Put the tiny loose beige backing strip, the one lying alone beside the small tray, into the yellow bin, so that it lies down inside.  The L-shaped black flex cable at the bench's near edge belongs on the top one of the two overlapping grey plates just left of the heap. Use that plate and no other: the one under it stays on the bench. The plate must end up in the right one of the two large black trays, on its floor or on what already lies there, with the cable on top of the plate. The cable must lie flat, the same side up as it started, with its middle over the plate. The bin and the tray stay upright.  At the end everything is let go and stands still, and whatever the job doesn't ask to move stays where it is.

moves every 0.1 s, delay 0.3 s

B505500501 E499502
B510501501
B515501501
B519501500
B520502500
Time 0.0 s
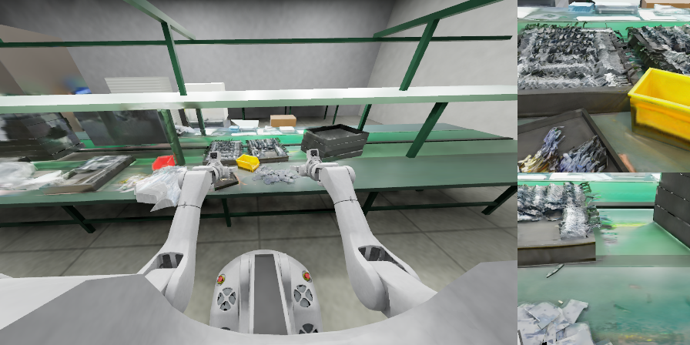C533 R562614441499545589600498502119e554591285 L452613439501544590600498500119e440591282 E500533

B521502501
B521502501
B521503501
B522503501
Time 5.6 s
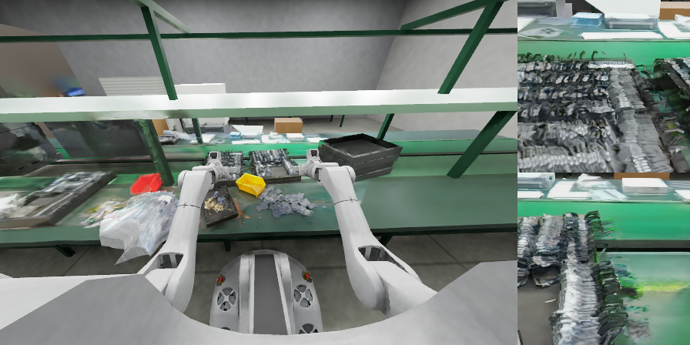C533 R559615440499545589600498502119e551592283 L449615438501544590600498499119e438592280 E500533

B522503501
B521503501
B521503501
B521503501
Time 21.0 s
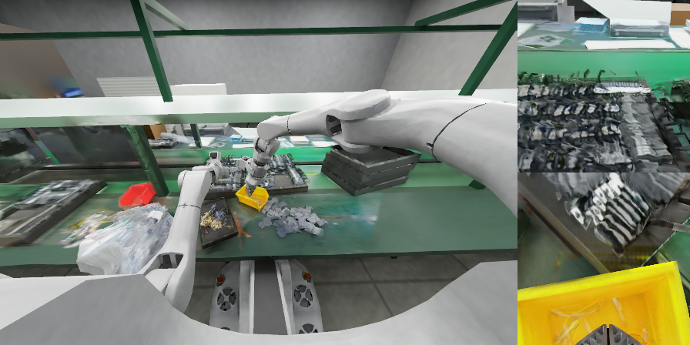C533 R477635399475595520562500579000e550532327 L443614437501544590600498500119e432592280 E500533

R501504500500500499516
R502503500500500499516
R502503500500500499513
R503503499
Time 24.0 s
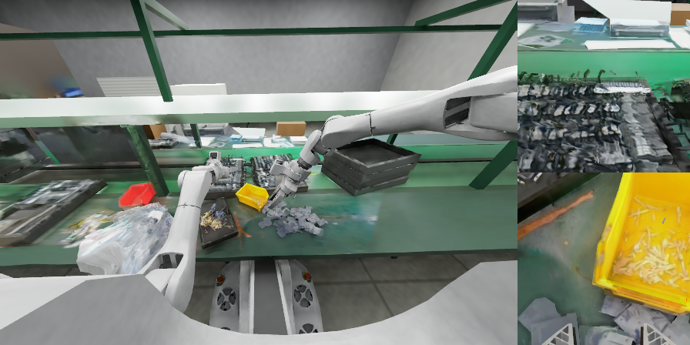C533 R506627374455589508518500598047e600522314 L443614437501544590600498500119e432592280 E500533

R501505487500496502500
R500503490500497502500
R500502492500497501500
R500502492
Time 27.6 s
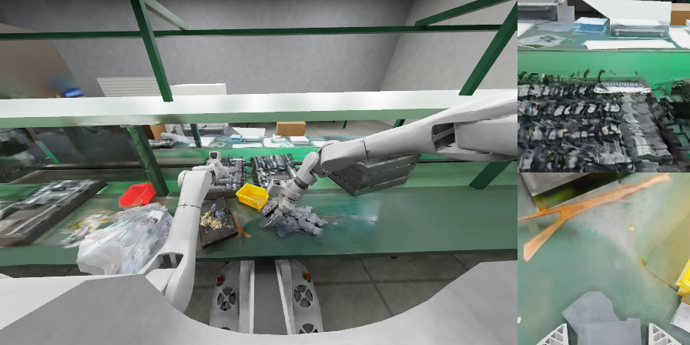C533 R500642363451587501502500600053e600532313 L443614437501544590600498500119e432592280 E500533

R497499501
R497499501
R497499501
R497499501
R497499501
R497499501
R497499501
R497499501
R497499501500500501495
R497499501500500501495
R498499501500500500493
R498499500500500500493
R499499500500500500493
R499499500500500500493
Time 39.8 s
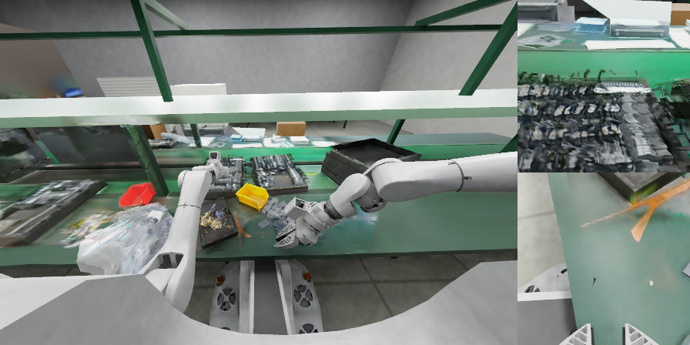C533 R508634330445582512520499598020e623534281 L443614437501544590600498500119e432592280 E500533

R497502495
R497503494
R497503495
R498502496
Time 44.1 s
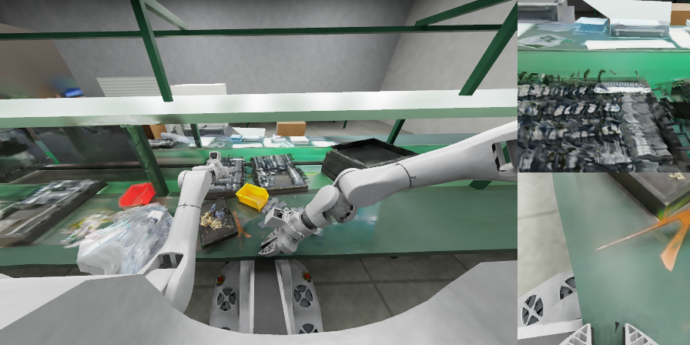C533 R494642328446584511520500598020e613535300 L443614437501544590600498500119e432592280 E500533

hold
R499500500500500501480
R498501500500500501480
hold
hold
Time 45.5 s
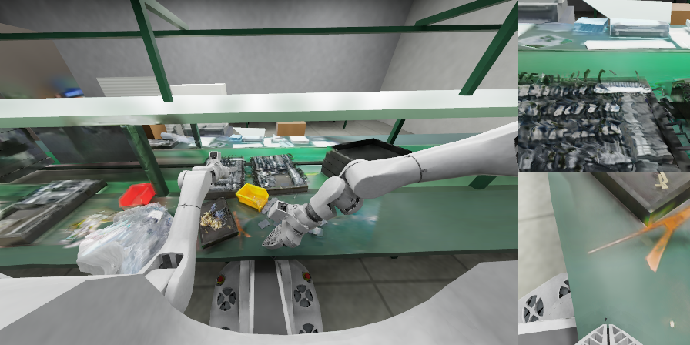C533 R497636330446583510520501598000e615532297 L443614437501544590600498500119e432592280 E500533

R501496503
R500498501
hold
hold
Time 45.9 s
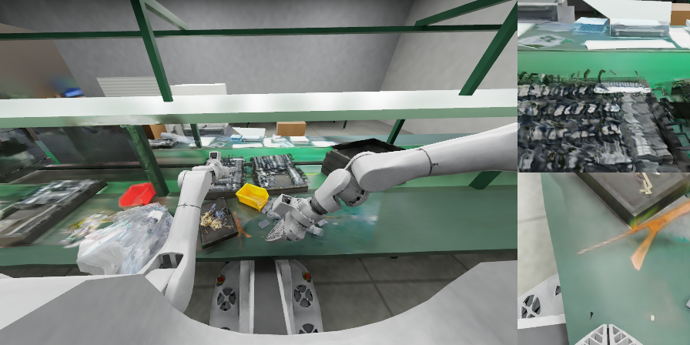C533 R500633333446583511520500598000e617530295 L443614437501544590600498500119e432592280 E500533

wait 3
R495504498501499500514
R491508495500499500508
R487512492500500501513
R487512492500501501507
R489512490499500500505
R491509491
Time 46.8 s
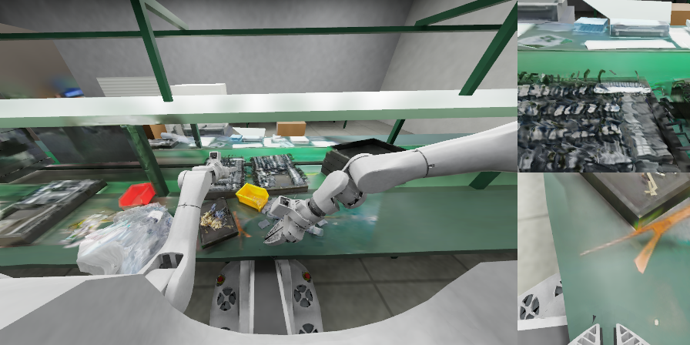C533 R498634332446583511519499598008e616531296 L443614437501544590600498500119e432592280 E500533

R494508496
R495507498
R496507499
R496507499
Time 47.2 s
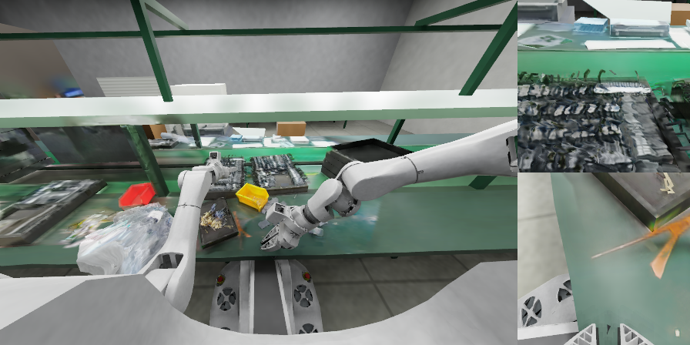C533 R495638330446583511519499598013e614533299 L443614437501544590600498500119e432592280 E500533

R497505499
R498505499
R499506500
R500505501
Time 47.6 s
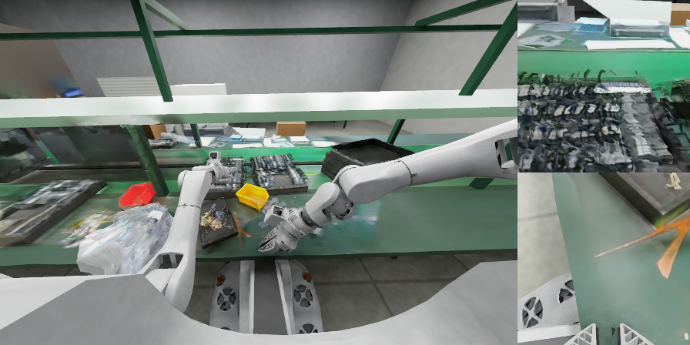C533 R494640329446583511519499598013e613534300 L443614437501544590600498500119e432592280 E500533

R500503500
R500502499
R500502499
R500502499
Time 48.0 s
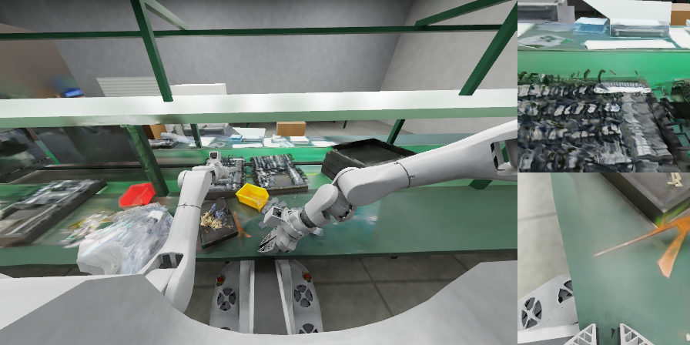C533 R493642329446583511519499598013e612535300 L443614437501544590600498500119e432592280 E500533

R500502499
R500501499
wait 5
R500501499
R501501498
R501501499
hold
R501501500
hold
hold
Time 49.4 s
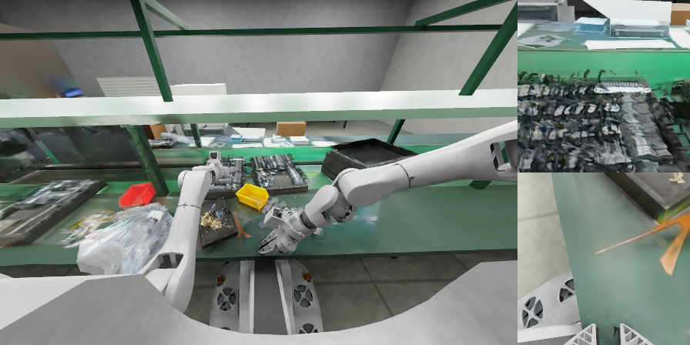C533 R493642329446583511519500598013e612535300 L443614437501544590600498500119e432592280 E500533

R501501500
hold
R501501499
hold
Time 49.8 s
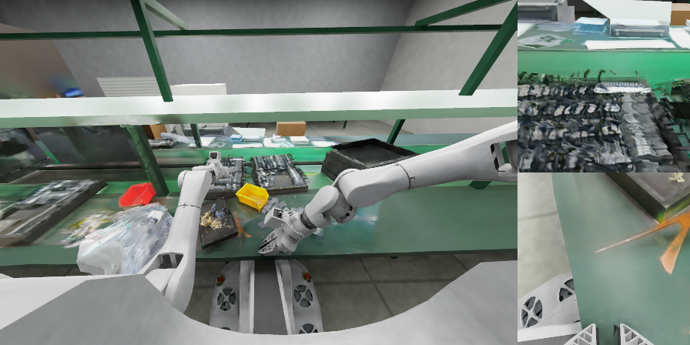C533 R494642329446583511519499598013e613535300 L443614437501544590600498500119e432592280 E500533

hold
R500501499499500500486
R500502500499500500486
hold
R500499500
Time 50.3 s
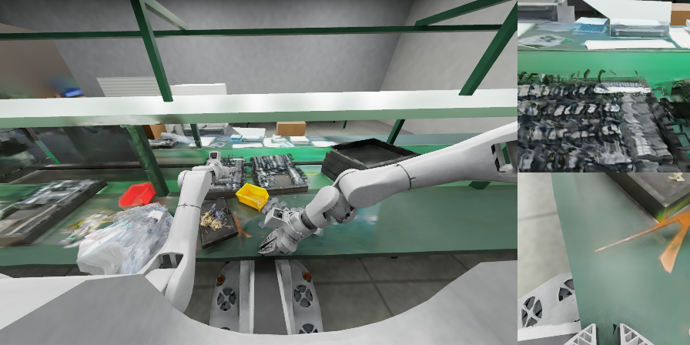C533 R494643329446583511519499598007e613535299 L443614437501544590600498500119e432592280 E500533

R500500500
R500500500
hold
hold
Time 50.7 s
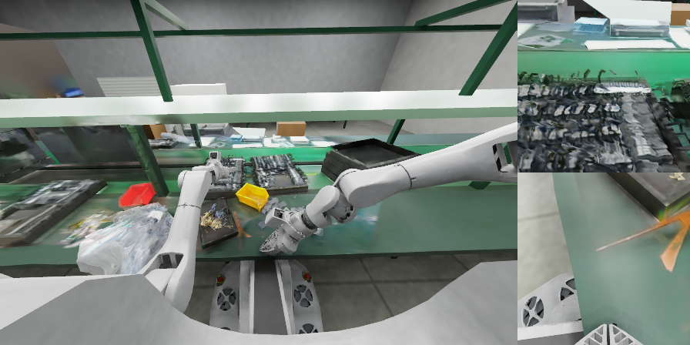C533 R494643329446583511519500598000e613535299 L443614437501544590600498500119e432592280 E500533

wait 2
R500495500
R500491501
R505486505
R508482509
R511481512
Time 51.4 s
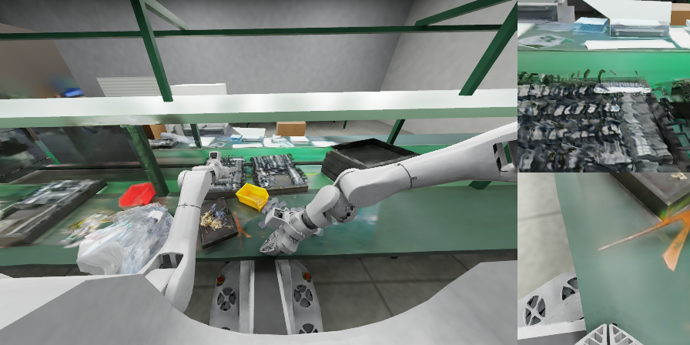C533 R494642328446583510519501598000e613535299 L443614437501544590600498500119e432592280 E500533

R512481513
R510484512
R507488510
R504493506
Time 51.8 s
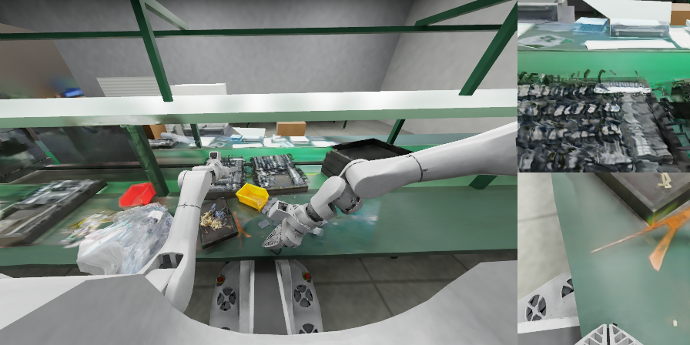C533 R498636330446583509519501598000e615532297 L443614437501544590600498500119e432592280 E500533

R501496504
R500498503
R500499503
R500499503
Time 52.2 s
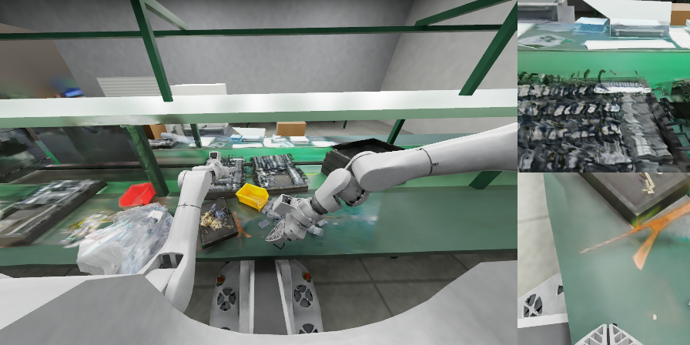C533 R500632332446583510520501598000e617530294 L443614437501544590600498500119e432592280 E500533

R500499503
R499499502
hold
hold
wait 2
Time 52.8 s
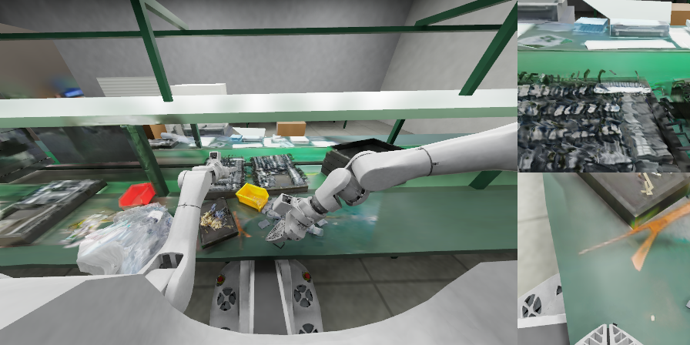C533 R500632333446583510519500598000e617530294 L443614437501544590600498500119e432592280 E500533

R504499509501503500500
R508498518501506500500
R512496526500509500500
R514495532499510500500
R515495533499510500500
R515496532500511500500
R515496532500511500500
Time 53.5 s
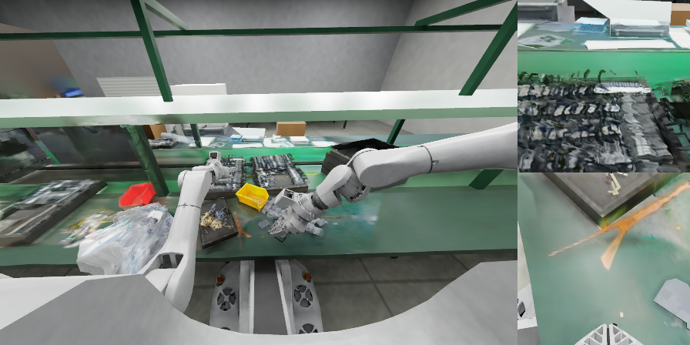C533 R503631341447583516528499596000e617530294 L443614437501544590600498500119e432592280 E500533

R516495533500511500500
R511497522500507500500
R510497522500507500500
R512496528499510501500
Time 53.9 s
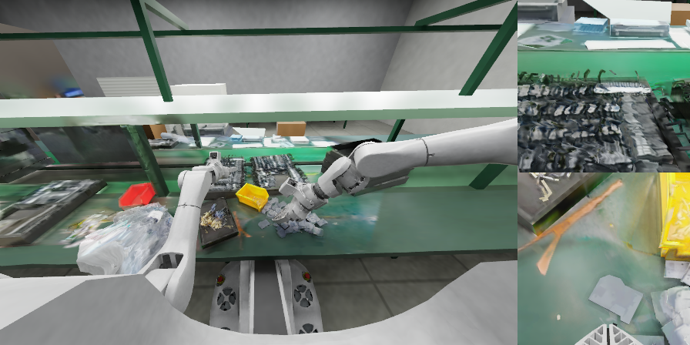C533 R508629355450583524542499591000e617529295 L443614437501544590600498500119e432592280 E500533

R514496533499511500500e497505505
R509498521500507500500e497505504
R510504516499508500500
R512502524498511500500
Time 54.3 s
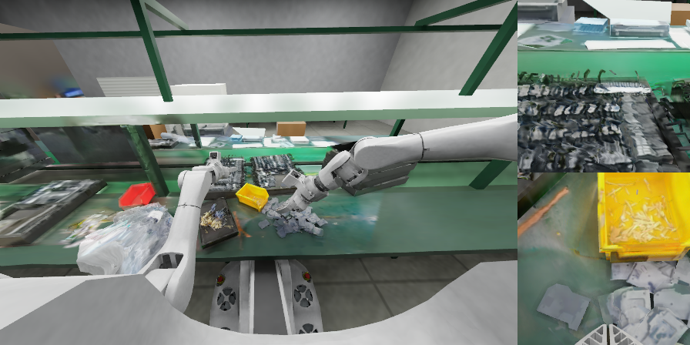C533 R513627367453583530552499585000e616529296 L443614437501544590600498500119e432592280 E500533

R512498533499512501500
R507498521500507501500
R507500521500506500500
R508499528499508500500
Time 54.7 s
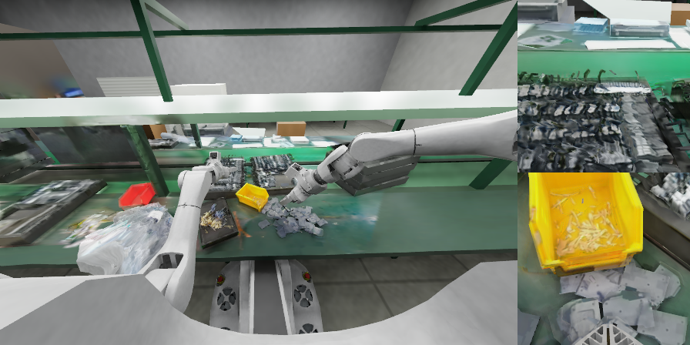C533 R517626378457583536563499577000e615529299 L443614437501544590600498500119e432592280 E500533

R510498534499509500500
R506500521499505500500e493506508
R506501521500505500500e493508508
R509506525499506500500
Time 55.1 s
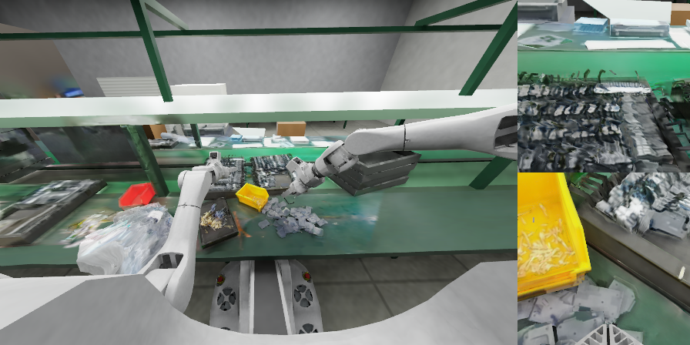C533 R520625389461583540571499570000e612529302 L443614437501544590600498500119e432592280 E500533

R509504531499507501500
R503501521499504501500
R502502521499504501500
R503502528499506501500
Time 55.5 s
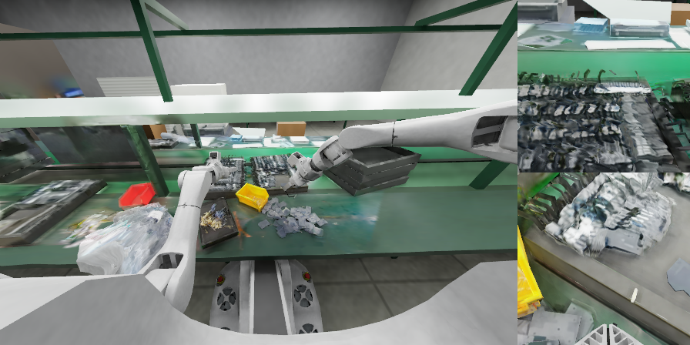C533 R524624401465583544577498564000e608531306 L443614437501544590600498500119e432592280 E500533

R504502534499507500500
R501502521499505500500
R499503520499504501500e484509511
R502504528499505501500e478511514
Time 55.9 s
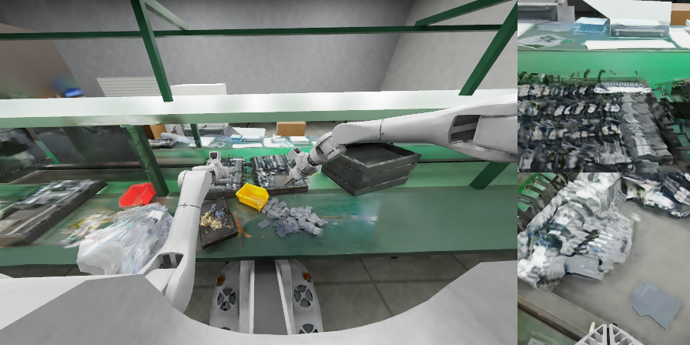C533 R526624413469583547582499557000e602532311 L443614437501544590600498500119e432592280 E500533

R503508525499504500500
R499509525
R497508527
R497508520
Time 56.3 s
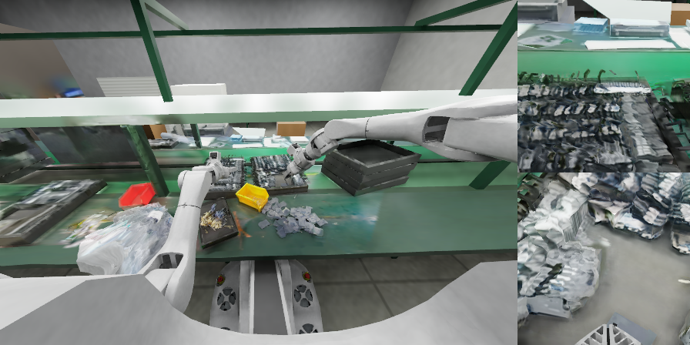C533 R527624424471583549586499551000e594534317 L443614437501544590600498500119e432592280 E500533

R498515510
R499520505
R499520503
R499515502
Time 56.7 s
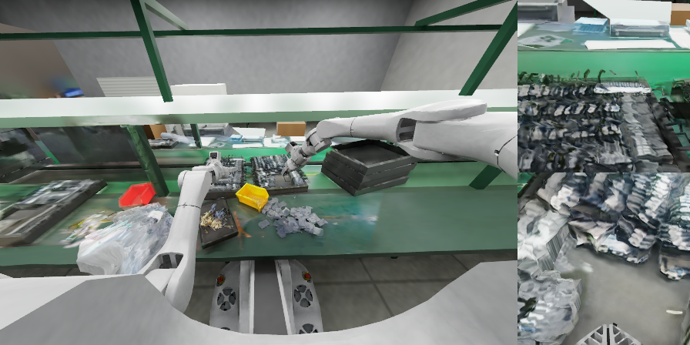C533 R526625434471582549586500551000e585536321 L443614437501544590600498500119e432592280 E500533

R499513500
R499512499
R500512498
R500511499
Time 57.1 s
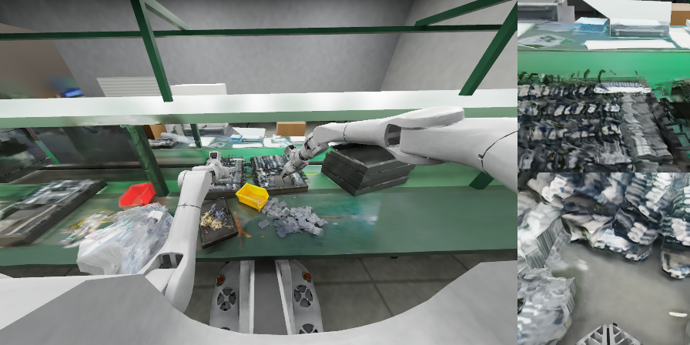C533 R525631436472583549586500551000e581539322 L443614437501544590600498500119e432592280 E500533

R500510499
R500510498
R501510498
R501508498499500500516
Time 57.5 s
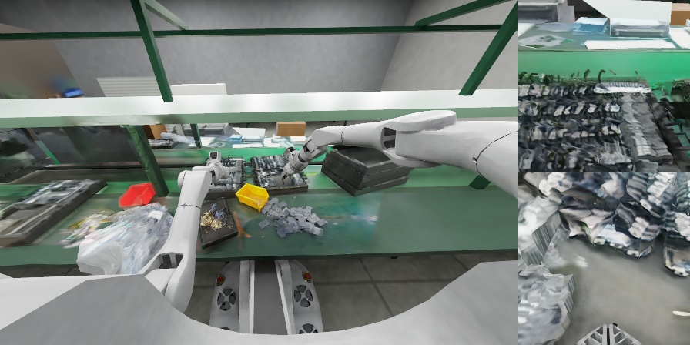C533 R525634437472583549586500551000e579541322 L443614437501544590600498500119e432592280 E500533

R500505498499500500516
R500504497499500500513
R501504496
R501504497
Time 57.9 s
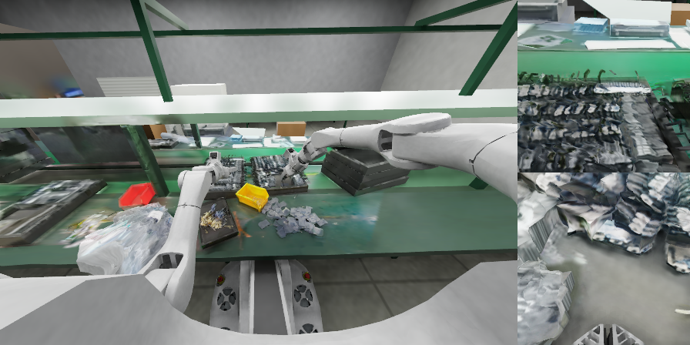C533 R525635437472583549586500551008e578542322 L443614437501544590600498500119e432592280 E500533

R501504497
R500504497
R499502498
hold
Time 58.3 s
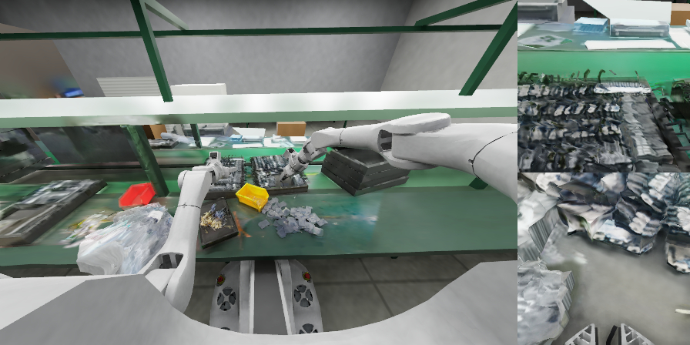C533 R525636437472583548586500551014e578542322 L443614437501544590600498500119e432592280 E500533

hold
hold
hold
R503494496
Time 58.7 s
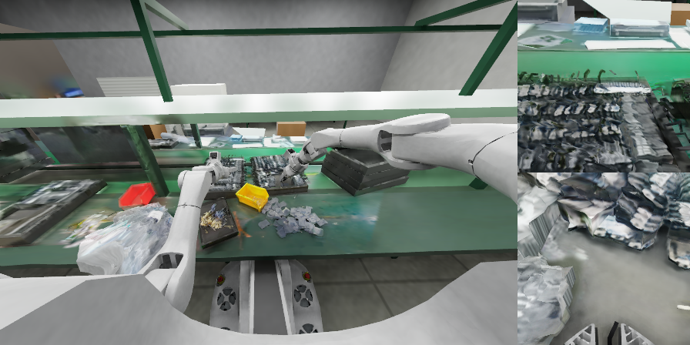C533 R525636436472583548586500551014e579541322 L443614437501544590600498500119e432592280 E500533

R505487492
R512479487
R515476483
R516476483
R515480486
R512483489
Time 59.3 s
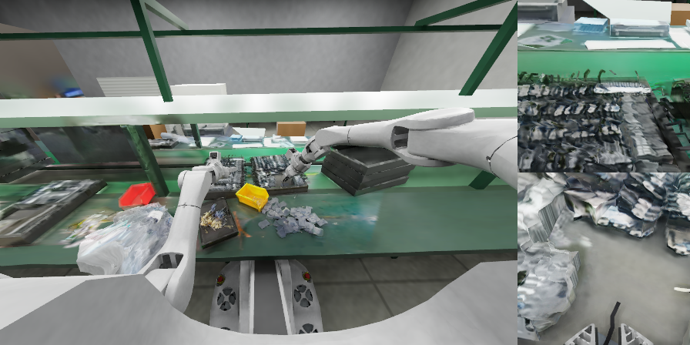C533 R527634432472584547586500551014e584539321 L443614437501544590600498500119e432592280 E500533

R510485492
R507487494
R505489498
R504490499
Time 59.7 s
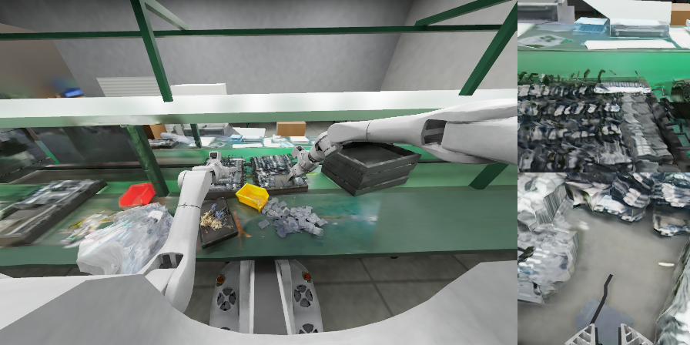C533 R533628424472584547586500551014e596535315 L443614437501544590600498500119e432592280 E500533

R503491499
R503491498
R503491499
R503492499
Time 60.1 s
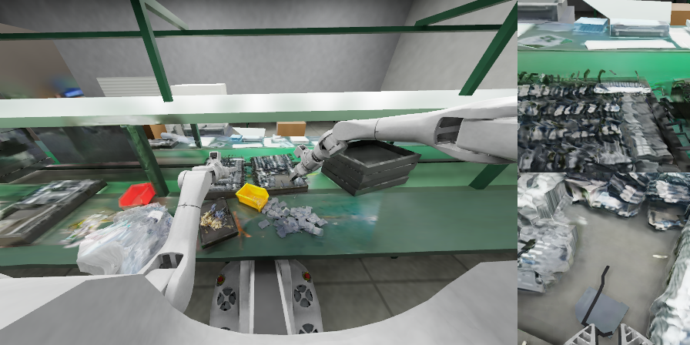C533 R536625421472584547586500551014e600533313 L443614437501544590600498500119e432592280 E500533

R503492499
R502493500
R501493502
R500494503
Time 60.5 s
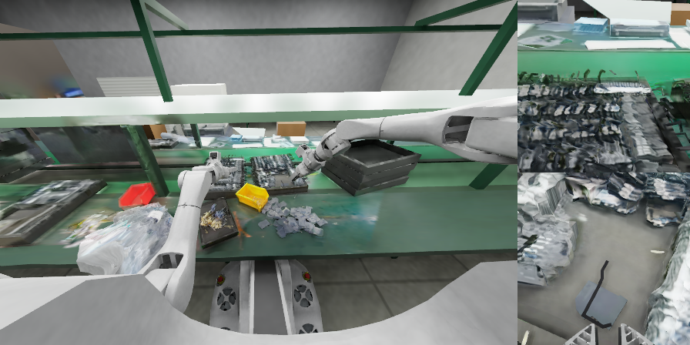C533 R537624419472584547586500551014e602533312 L443614437501544590600498500119e432592280 E500533

R500495504e500504499
R500495503e500504499
R503500502
R501499502
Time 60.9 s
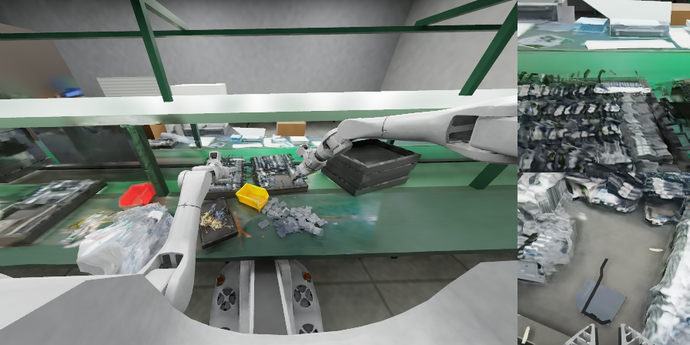C533 R537623419471583547586501551014e602533311 L443614437501544590600498500119e432592280 E500533

R500498502
R500498502
R499498501
hold
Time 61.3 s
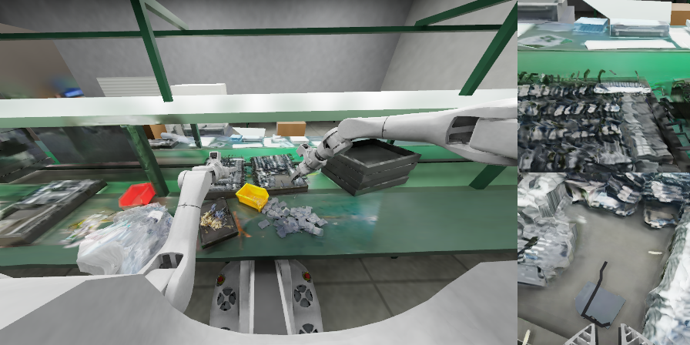C533 R537623419472583548586501551014e602533311 L443614437501544590600498500119e432592280 E500533

hold
hold
hold
hold
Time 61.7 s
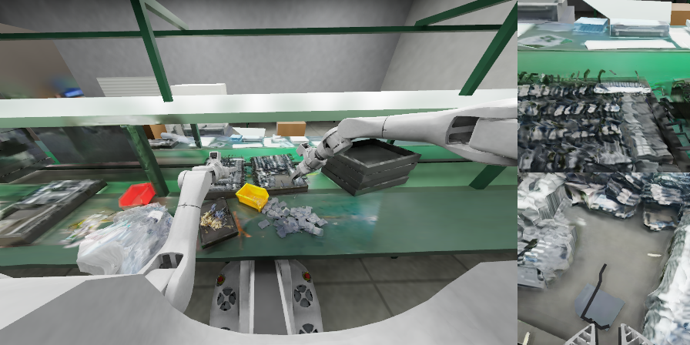C533 R537622419472583548586500551014e602533311 L443614437501544590600498500119e432592280 E500533

hold
hold
hold
hold
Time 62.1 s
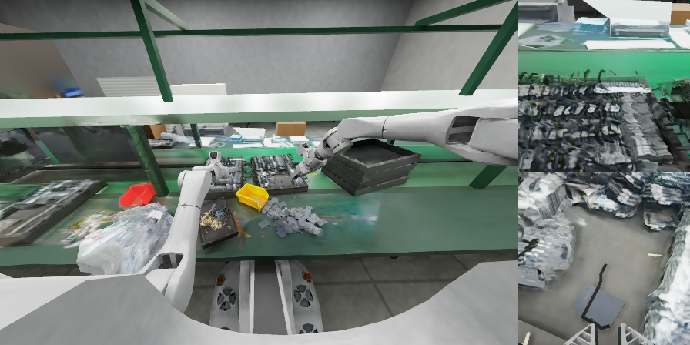C533 R537622419472583548586500551014e602533311 L443614437501544590600498500119e432592280 E500533

hold
hold
hold
hold
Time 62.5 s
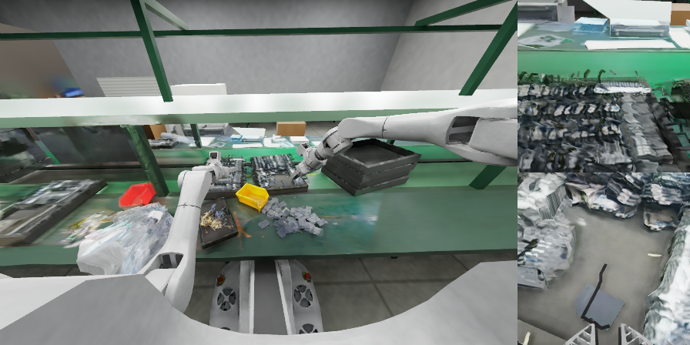C533 R537622419472583548586500551014e602533311 L443614437501544590600498500119e432592280 E500533

hold
hold
hold
hold
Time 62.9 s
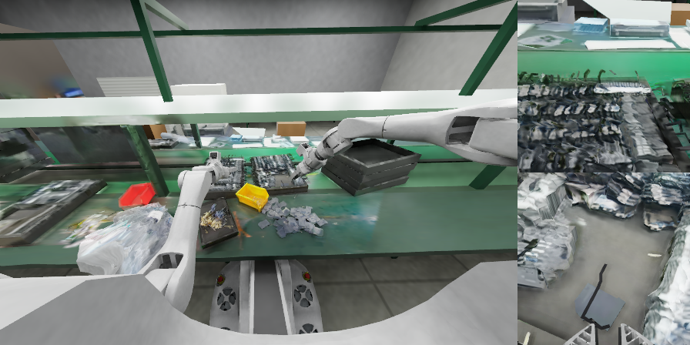C533 R537622419472583548586500551014e602533311 L443614437501544590600498500119e432592280 E500533

done
